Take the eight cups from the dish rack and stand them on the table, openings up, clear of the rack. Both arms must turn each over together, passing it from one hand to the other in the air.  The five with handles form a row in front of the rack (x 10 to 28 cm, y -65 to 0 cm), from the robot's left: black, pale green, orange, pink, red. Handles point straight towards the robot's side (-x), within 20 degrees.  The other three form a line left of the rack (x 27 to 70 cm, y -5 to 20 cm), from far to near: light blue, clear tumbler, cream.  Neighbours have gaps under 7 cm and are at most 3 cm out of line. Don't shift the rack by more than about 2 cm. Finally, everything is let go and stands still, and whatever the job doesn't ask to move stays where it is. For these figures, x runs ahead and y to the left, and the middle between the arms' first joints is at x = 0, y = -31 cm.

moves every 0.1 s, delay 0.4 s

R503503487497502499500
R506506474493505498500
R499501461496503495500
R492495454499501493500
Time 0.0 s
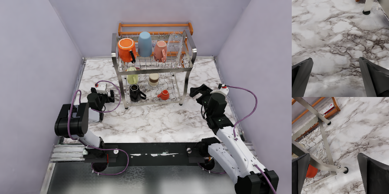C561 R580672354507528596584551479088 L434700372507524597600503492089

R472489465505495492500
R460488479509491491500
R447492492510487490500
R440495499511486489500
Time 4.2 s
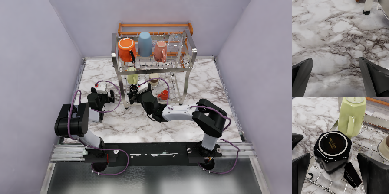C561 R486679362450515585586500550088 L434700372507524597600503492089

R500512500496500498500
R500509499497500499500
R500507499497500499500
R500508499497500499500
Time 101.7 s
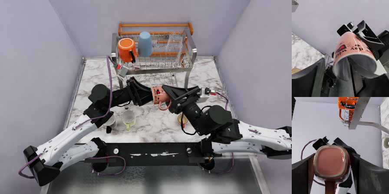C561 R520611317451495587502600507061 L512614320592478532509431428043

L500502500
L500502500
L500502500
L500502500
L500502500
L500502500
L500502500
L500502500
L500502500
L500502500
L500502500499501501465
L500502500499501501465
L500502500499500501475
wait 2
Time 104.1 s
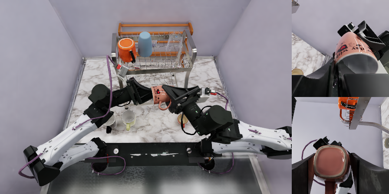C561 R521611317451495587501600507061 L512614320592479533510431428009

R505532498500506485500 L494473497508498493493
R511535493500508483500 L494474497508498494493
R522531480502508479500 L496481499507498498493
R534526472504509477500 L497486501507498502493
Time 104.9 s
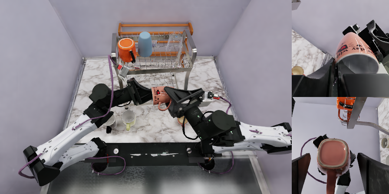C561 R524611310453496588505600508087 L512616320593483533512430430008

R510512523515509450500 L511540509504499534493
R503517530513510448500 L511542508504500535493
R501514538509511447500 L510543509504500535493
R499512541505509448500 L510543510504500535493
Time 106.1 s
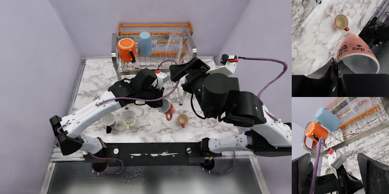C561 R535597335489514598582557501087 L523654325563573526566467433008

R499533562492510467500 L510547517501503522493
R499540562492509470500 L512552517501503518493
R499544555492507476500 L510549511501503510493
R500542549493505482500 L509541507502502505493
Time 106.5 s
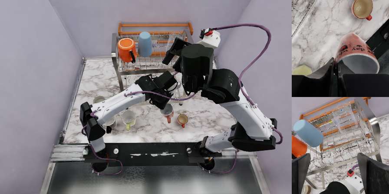C561 R535598354507517598595529488087 L527670329536591521572487432008

R503530535495503489500 L505525502502502500493
R506521524496502493500 L503517500502502500493
R505515513496501494500 L504511500
R503514506496500494500 L505504501502502498493
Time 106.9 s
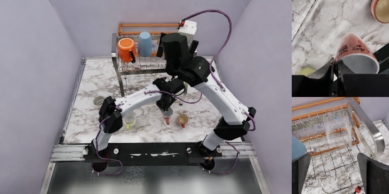C561 R534607372521519596597508478087 L528687332519597516573497431008

R502516504495500494500 L506503502502502498493
R502516503495500494500 L505502502502502498493
R502517503495500493500 L505502502502502498493
R502517503495500493500 L505502502502502498493
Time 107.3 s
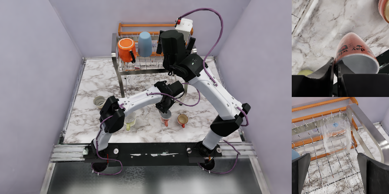C561 R535609378523518596597507476087 L527691331517597516572498431008

R502517503495500494500 L504502502502502498493
R502515502495500495500 L503501501
R501510501497500497500 L502500501
R501506499497500497500 L501498501
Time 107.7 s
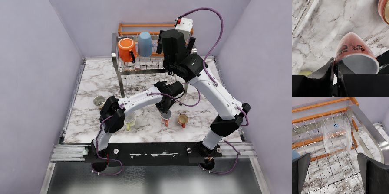C561 R535609378523518596597506476087 L528691331518597516572498431008

R501504498 L501497501
R501501498 L500497500
L499498500
R500497499 L499497500
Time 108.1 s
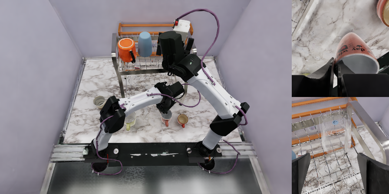C561 R535612379524520595597502476087 L529692332519597517571498430008

R500496500 L499498500
R500495500 L499498500
R500495500 L499498500
R500495500 L499498499
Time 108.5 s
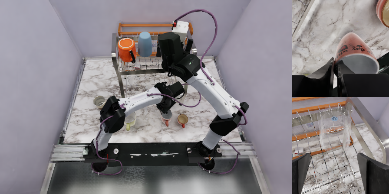C561 R535614378524521595597499476087 L529692332519597517571498430008

R500497500 L499498500
L499498500
L499498500
L499498499
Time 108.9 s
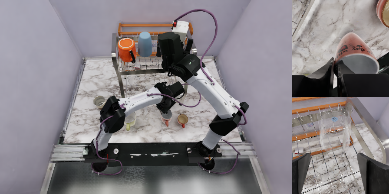C561 R535613378524521595597499476087 L529692332519597517571498430008

L500498499
L500498500
L500498499
R500497508502499502500 L498501500501500501493
R501495516503498503500 L497505500501499502493
R503496524502498503500 L497509499501499503493
R505498529502498502500 L497512499502499504493
R504500530 L499513500502499504493
R504501529 L499515500502500504493
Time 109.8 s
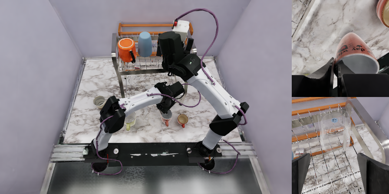C561 R535612379523521595597501476087 L528692332519597517571499430008

R504499528502498501500 L501516501501499503493
R505497528502498501500 L500518501
R505498525 L501516501
R504499522502499501500 L502513501
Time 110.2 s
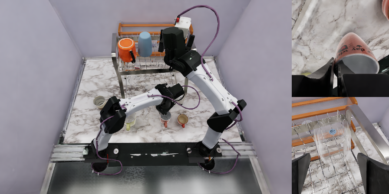C561 R538614388524521595597501475087 L527694331516597518571502429008

R503501516501499500500 L503510501
R501502512500500500500 L503509501
R500500507 L503509501
R501498504 L503509501
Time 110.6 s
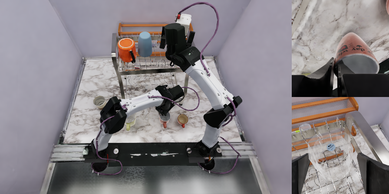C561 R541616396525522594597501475087 L526696331514597519571503429008

R502497501 L502509501
R502497501 L501509500
R502497500 L501509500
R502497500 L500507500
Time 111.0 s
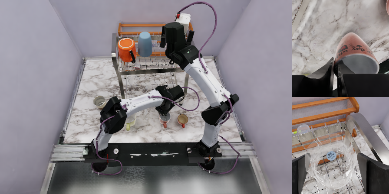C561 R541617398525522594597500474087 L527696331515597519571503429008

R502497500 L499505499
R501497500
R501497499
R500497499
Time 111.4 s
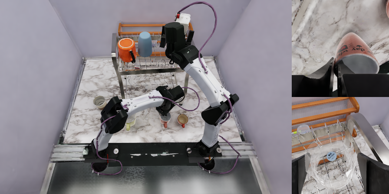C561 R541617398525522594597500474087 L527698331514597519571504430008

R500497499
R500497499
R500497499
R500497499
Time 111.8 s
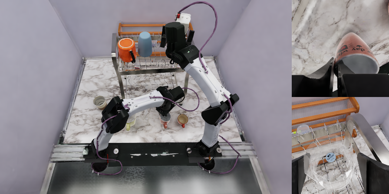C561 R541617399525522594597500475087 L527698331514597519571504430008

R500497499
R500497499
R500497499
R500497499
R500497499
R500497499
R500497499
R500497499
R500498499
R501498499
R500498500
hold
R500499499501500500460 L500499500499500500529
R500500499500500500460 L500500500499500500528
R500501499500500500460 L500499500500500500525
R501501499500500500460
R501501499500500500460
R501501499500500500460
hold
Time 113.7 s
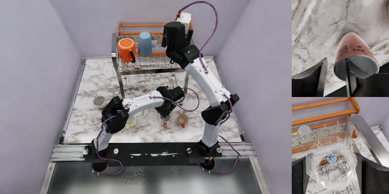C561 R541617399525522594597501475074 L527698331513597519571504430035

R500501501 L499497499499500501500
R499501502501500499490 L498495499
R499494502504500499490 L497487498499501502500
R499488502507500500490 L497480499
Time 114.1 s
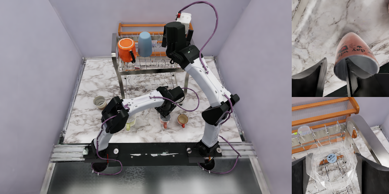C561 R541617398524522594597501475074 L527698331513597519571504430035

R499485501509501499490 L500470500
R500481500511501500490 L500465500500501499500
R497472492513500501490 L500456499500502496500
R494464485515499504490 L498451497500503494500
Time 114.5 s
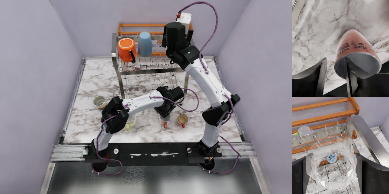C561 R541616399524520595597501475075 L526697330511598517571504430035

R488449471516496510490 L496443496502505487500
R484439460518494515490 L496434495504507480500
R483438453517492521490 L495427495506509473500
R484444450517491526490 L493429496507511469500
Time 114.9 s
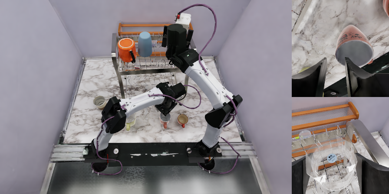C561 R540614398523512597597501477075 L526689330512598518571504430035

R486459449514491531490 L492436498507512466500
R485472450512491534490 L492441499508513464500
R482484449510489537490 L492443498509514461500
R479491449509488539490 L491442498510515458500
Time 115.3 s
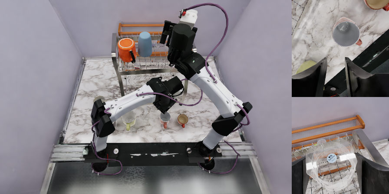C561 R535596384513499599597519487075 L523669326532592520567493426035

R478499450508488540490 L490441497511515456500
R478503451507488542490 L489441496512515455500
R478511455505487542490 L488442494514516456500
R477516458504487543490 L486442493515516457500
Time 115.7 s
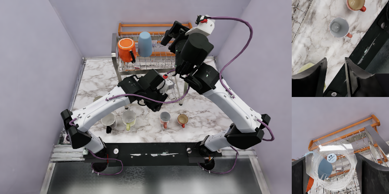C561 R532589366504491600587548501075 L515655324561577521557476422035

R476524462502487542490 L483443492516516458500
R474529465501486542490 L481444490517515460500
R473535470500487539490 L479448488517514464500
R474537473499487537490 L478450486517513468500
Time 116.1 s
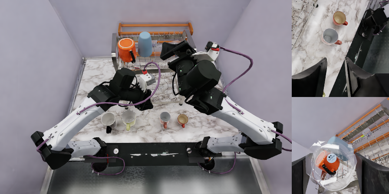C561 R526594349494486599564575514075 L506643322586546522541463417035

R474537476498488533490 L478454486516512473500
R476536478498488530490 L478460486515510478500
R478532481498489526490 L480467487514508483500
R480530484498490522490 L482473489512506487500
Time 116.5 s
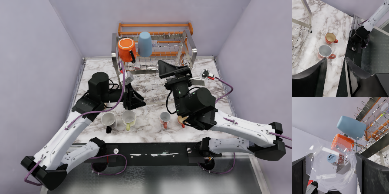C561 R519607338487483598534592520075 L498632321597512520524462411035

R480525489498492514490 L487478493509503491500
R479523493498494507490 L490483498507501494500
R482517497498496502490 L495488500505500497500
R484513498498497500490 L496493502504500498500
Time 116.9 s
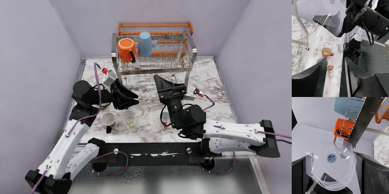C561 R514618331481482596509597520075 L491624318598491516513467407035

R486512499499497499490 L498497503
R485512499499497498490 L498499504
R485512499499497497490 L498500505
R485513499499497497490 L498501505
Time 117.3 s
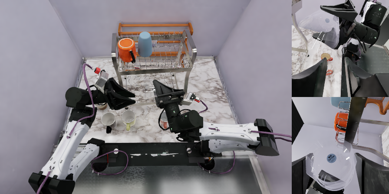C561 R513621329480481596501598520075 L489620317598486514509470405035

R486512499499497496490 L499501505
R490508499500498497490 L500501503
R494504499 L500501502
R496502499 L500501502
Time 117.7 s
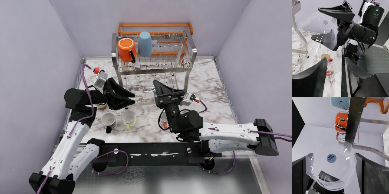C561 R512622329479481596500598519075 L489620316598485513509472404035

R497501499
R498500499
hold
hold
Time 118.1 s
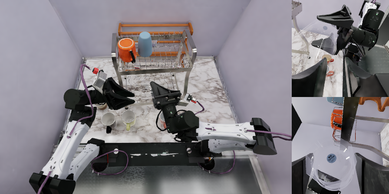C561 R510624329478483596502598518075 L489619317598485514509473404035

hold
hold
hold
L506499504499498500508
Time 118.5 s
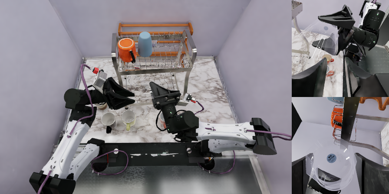C561 R509624329477482596501598519075 L489620317598485514509473404035

L511498508499496501508
L518496509499496501506
L522492508501496500500
L523492507503496500500
L522494506503496500500
L520495505503497500500
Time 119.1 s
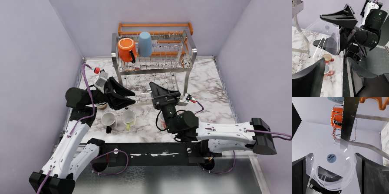C561 R509624329477482596502598519075 L491621318598487515510470405042

L518494502504498499500
L514491499505499499500
L511490497505500498500
L506489497505500498500
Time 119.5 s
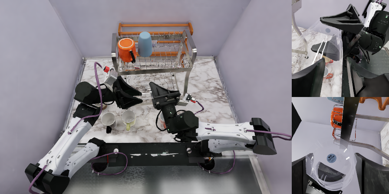C561 R509624329477482596502598519075 L498623319598488515511468406042

L503488498505500498500
L502487498505500498500
L502488498505500498500
L502488498505500498500
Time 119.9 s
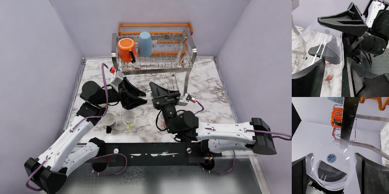C561 R509624329477482596502598519075 L501624319598489515510468406042

L502487498505500498500
L502487498505500498500
L501489498504500499500
L500494499
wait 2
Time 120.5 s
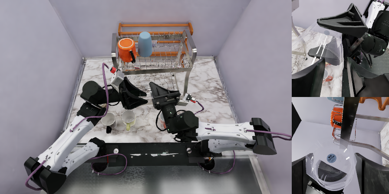C561 R509624329477482596502598519075 L502622319598488514510470405042

hold
hold
L500501500499500500465
L500501500499500500465
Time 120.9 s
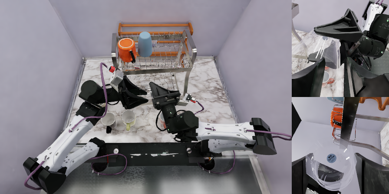C561 R509624329477482596502598519075 L502620319598487514510473404042

L500501500499500500475
hold
hold
hold
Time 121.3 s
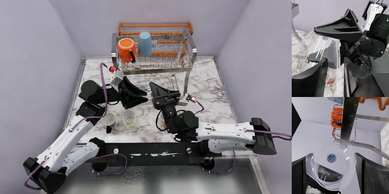C561 R509624329477482596502598519075 L502620319598487514510473404007

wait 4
R501502501499501499514 L500498499502500499493
R502505503499502498514 L499494497504500499493
R504505503499502498513 L499494497504500499493
R505506502499503499500 L499495497504501499493
R509507497499504499500 L499494496504501499493
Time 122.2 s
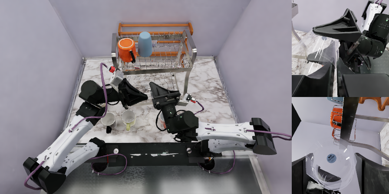C561 R509624329477482596502598519075 L502620319598487514510473404007

R512507491499505499500 L498494496504501499493
R514510480499504496500 L496496497502500501493
R515513473499503494500 L494499498501499503493
R515523473502500484500 L483502499498496509493
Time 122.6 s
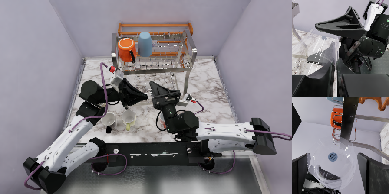C561 R510624329478482596501598519087 L502621319598487515510472405007

R515531477504496477500 L472504502497492513493
R514525490507495474500 L463506504496488516493
R510517498509493473500 L460512503494488518494
R502503504511491473500 L460522503491489520494
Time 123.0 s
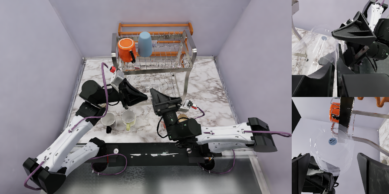C561 R510628320473482595505598520087 L501622319598490516512469406007

R498499509512490471500 L460528505489489521494
R496497513512490469500 L459533506488489522493
R495492514512488469500 L459534505487490522494
R494485516512487470500 L455536508487489523494
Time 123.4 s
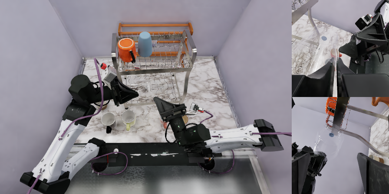C561 R516631317465480591519594528087 L489621323594505534534469411007

R495484517512486469500 L452537511486489524494
R496482519512485468500 L448537516486489526494
R497480520512484468500 L446536519486490526494
R501477522512484469500 L444536525485491527494
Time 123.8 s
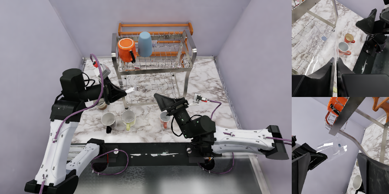C561 R518626323454478586536584541087 L475628328583528548555468423007

R501477524511483469500 L444536528485492526494
R501481526510483469500 L447536534485494526494
R502482528510483470500 L450537538485495526494
R503485530510483471500 L455538543486495526494
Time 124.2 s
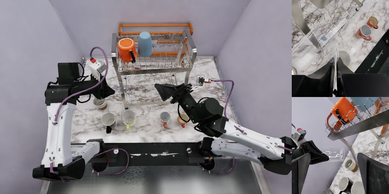C561 R521616333442479579550567554087 L458639337564556553575473439007

R505487533511484472500 L458538547487495527494
R505492538510485474500 L464541548488496526494
R506496541510485475500 L470542549488497526494
R504501542510486477500 L480542545490499523494
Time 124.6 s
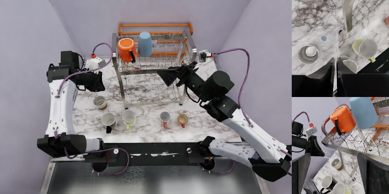C561 R524607346429488570558547567087 L443651350541579545585484450007

R503504541510487479500 L486540544492500522494
R499510540510488481500 L493546535492501518494
R497513542511489482500 L498552529492501516494
R491518543510491485500 L502552519494501510494
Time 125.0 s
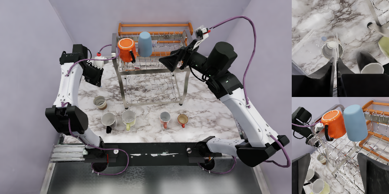C561 R526603362420498560557527578087 L433666365517594531589499455007

R487522543509493487500 L504549512496500505494
R488519531505496492500 L504536501497500501494
R491511521503499495500 L504524495497499499494
R496500508 L505513495498499498494
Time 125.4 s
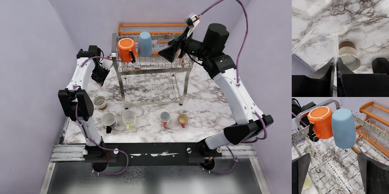C561 R523606377413507549550510586087 L431682374500598521587510452007

R500490502503501499500 L505508496498499498494
R502489500503502500500 L505505496498499498494
R503491501 L505505496498499498494
R503494501 L506505495498500497494
